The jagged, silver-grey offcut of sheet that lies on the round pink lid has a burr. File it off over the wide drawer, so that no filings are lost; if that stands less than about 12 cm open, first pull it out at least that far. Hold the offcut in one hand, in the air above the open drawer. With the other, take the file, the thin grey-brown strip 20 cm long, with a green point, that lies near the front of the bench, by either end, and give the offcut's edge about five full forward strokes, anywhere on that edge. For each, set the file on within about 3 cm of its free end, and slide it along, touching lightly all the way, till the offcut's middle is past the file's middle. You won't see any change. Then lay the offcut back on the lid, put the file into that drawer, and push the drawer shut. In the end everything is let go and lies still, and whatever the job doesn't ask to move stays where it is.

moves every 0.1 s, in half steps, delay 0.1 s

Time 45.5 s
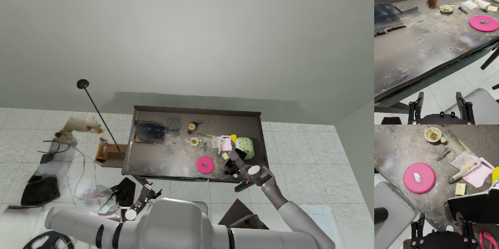C561 R573780331468587538577500564069e624692237 L457805304544558569585500447069e369715255

hold
hold
hold
hold
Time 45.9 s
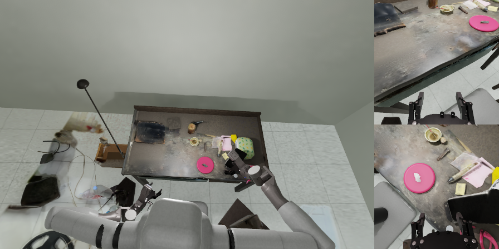C561 R573780331468587538577500564069e624692237 L457805304544558569585500447069e369715255

done
